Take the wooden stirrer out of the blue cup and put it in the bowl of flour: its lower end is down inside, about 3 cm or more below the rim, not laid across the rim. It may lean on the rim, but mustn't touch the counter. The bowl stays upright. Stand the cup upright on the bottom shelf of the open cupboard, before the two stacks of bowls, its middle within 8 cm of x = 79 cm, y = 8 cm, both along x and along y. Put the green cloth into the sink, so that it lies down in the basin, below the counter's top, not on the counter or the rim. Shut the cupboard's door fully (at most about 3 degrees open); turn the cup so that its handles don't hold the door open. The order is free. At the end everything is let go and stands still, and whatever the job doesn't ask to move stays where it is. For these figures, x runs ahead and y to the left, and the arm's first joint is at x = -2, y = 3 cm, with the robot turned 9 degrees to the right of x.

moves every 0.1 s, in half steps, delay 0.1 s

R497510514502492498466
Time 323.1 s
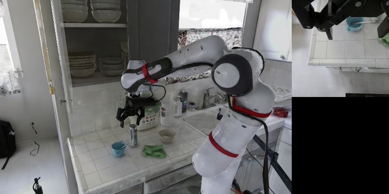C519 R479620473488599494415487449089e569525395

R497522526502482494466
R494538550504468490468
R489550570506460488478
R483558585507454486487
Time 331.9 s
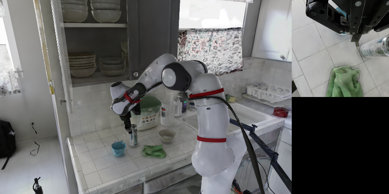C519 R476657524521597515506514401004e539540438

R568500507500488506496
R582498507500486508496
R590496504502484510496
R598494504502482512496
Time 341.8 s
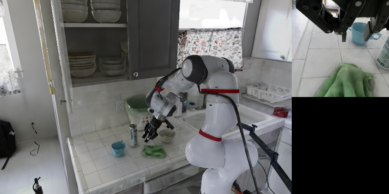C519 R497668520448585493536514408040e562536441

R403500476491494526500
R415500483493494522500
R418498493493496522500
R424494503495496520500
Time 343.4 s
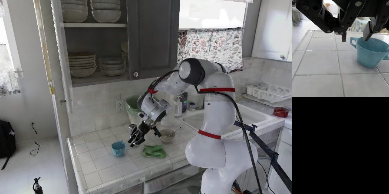C519 R475671512436575485537512408040e559541449

R471488517502500510500
R471486517502500510500
R477490513502498508500
R486494509
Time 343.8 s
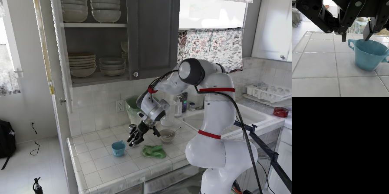C519 R473670513434574485536514408040e559541450

R494498506
hold
hold
R504496496
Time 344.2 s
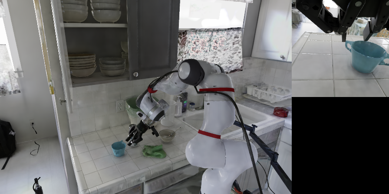C519 R471670514433573485537515408040e559542451

R504496496
R504496496
R502496494
R502498494
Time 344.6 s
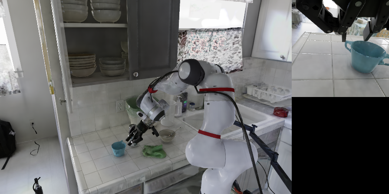C519 R471670515433572485536515408040e560543451

R502498494
R502498496
R504498496
R504498498
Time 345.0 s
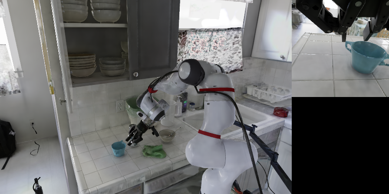C519 R471669514433572485537515408040e560543451

R504498498
R504498498
R502498498
R502498498
R502498496
R502498496
R482520493500502500500
R462544491500504500500
R448558490500506500500
R440572494500508498500
R442572500502506498500
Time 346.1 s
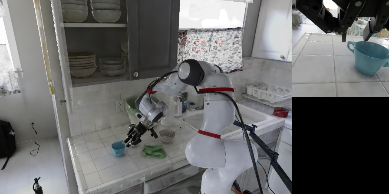C519 R468672512432572484536514408040e559544452

R446566508502506500500
R451554516502506500500
R455548520502506500500
R465538523502506500500
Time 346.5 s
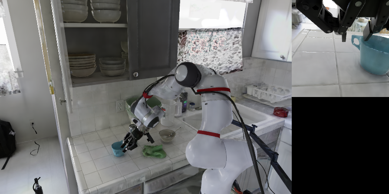C519 R463679509433572484536513408040e556548456

R471530521
R479526521502504500460
R481522519504504500460
R483522519504504500463
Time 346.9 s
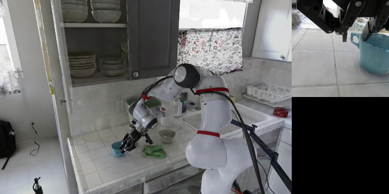C519 R461680509433572484536513408033e555550458

R483522517504504500472
R485520513502504500481
R490516508500502500490
R496510504
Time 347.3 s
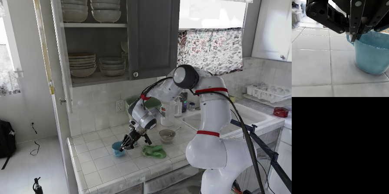C519 R459681511432572486534515407004e555551460

R500508502
R500508502
R500508502
R500508502
R500508502
R500508502
R508478494
R517448487
R527408477
R537368467
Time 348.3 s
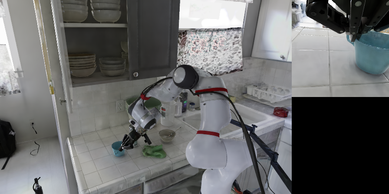C519 R459681512432572487534515407004e555550459

R537380463
R537408463
R535444463
R529470467494500498496
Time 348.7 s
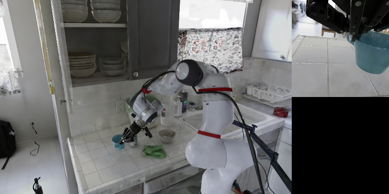C519 R460668511432572488534517408004e556543451

R523480471494500498496
R519480483
R510480490
R504482496
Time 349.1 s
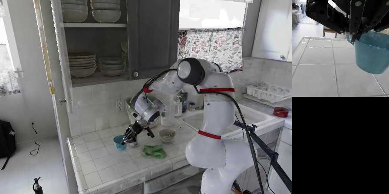C519 R463666508432572486534514407004e557540447

R498488500
R496496502
R496502502
R498504502
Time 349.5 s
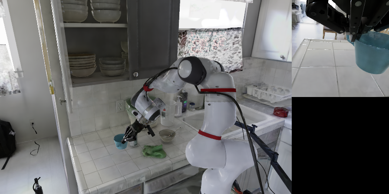C519 R464664507433573487534515407004e557539445

R498506504
R498504504
R498504504
R498504504
R498504504
R498504504
R498504504
R498504504
R498504504
R498504504
R498502506
R498500506
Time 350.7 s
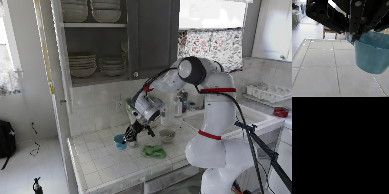C519 R464665507433573486534514407004e557539445

R498500506
hold
hold
hold
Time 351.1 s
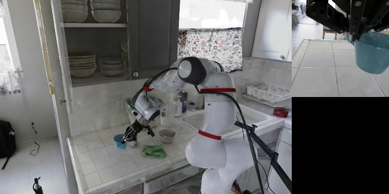C519 R463664508432572487534514407004e557539445

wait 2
R494468496500508500496
R488436494500516500496
R478390491500528500496
R473352483500536498496
R473332475502540496496
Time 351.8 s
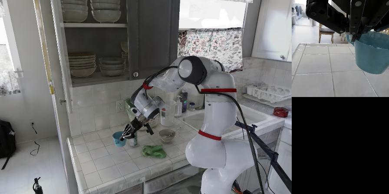C519 R460657509430571490527514405004e556537441

R479326467502544494496
R487332463502546494496
R493338466500546494496
R495346470500546496496
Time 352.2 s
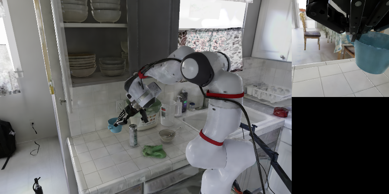C519 R453632508430571504510515402004e554529421

R495350476500546496496
R495356482500546494496
R491358486498546494496
R484354489498546496496
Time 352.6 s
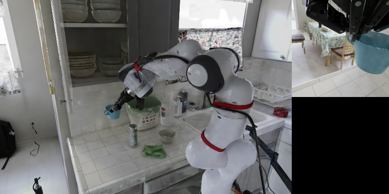C519 R449608506432571517490515402004e554527403

R480352495500548498496
R480354501500548498496
R480356505500548498496
R478360509498546498496
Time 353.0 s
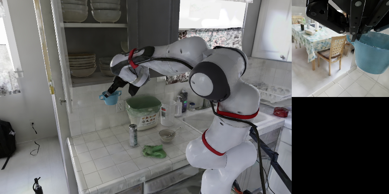C519 R444584505438571532470516406004e553527391

R475362513496544498496
R467376537494542498496
R456386558494538498496
R453424578494530498496
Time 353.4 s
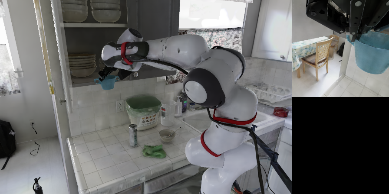C519 R438561507445571545452517414004e548529388

R450454590492520500496
R457480586490512502496
R467482571490506506496
R480478545490504508496
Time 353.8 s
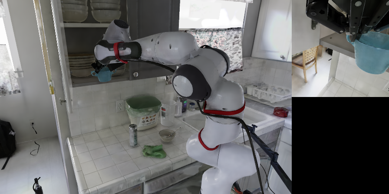C519 R431555519453572551443520420004e543530400

R480478541492502506496
R481492531492502502496
R470508547494502498496
R466520559496502496496
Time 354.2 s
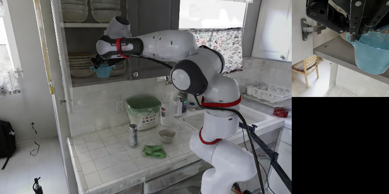C519 R428550525449570549442514419004e542530409

R466528563498504492496
R466542563498506490496
R466546557498506490496
R468546551498504492496
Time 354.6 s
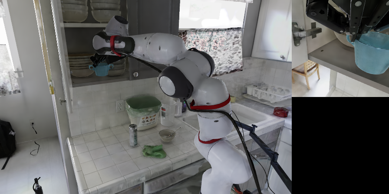C519 R425550532448571548442513419004e534534412

R474542547498504492496
R480538541498502494496
R483534537
R485532533
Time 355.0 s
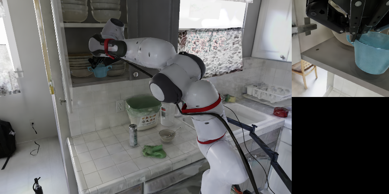C519 R422553537450571550442515420004e527538414

R487532532
R487532532
R487532530
R489530524
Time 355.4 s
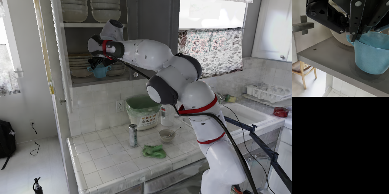C519 R420554539450571550442515420004e525540416

R491528520
R493526518
R495526516
R495526516
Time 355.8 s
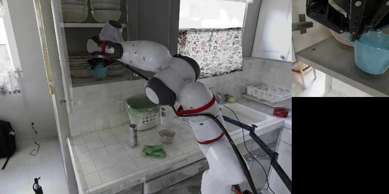C519 R420555540451571550442515420004e523541417

R497522516
R498514512
R498506506
hold
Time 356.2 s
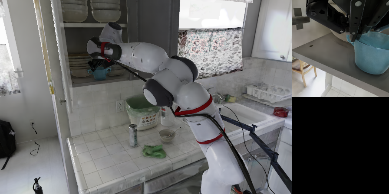C519 R419558542452573549442515420004e522542418

R500496496
R500496496
R502498498
hold
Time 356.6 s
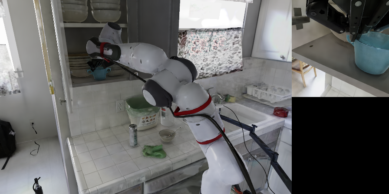C519 R419558542452573549442515420004e521543419

hold
hold
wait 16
R498500496500500500524
R498500496500500500524
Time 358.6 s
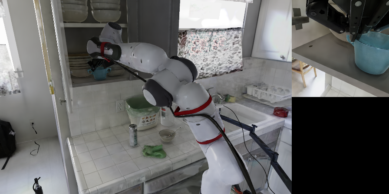C519 R419558542452573549442515420004e522543419

R498500498500500500523
R500500498500500500514
R502502500500500500505
hold
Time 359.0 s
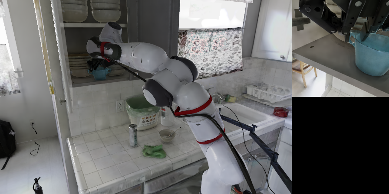C519 R419557542451573549442514420029e522542418

hold
hold
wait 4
R517474485
R533450465
